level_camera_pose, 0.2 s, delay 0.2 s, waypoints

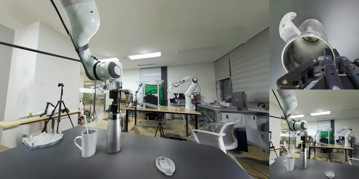R -123 129 541, 0 100 0, 26 0 -97, 6. Camera 343, 0 -8 100, 100 -1 0
R469532385500600500526500403006

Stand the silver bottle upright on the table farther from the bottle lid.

R469528385500600499526499403000
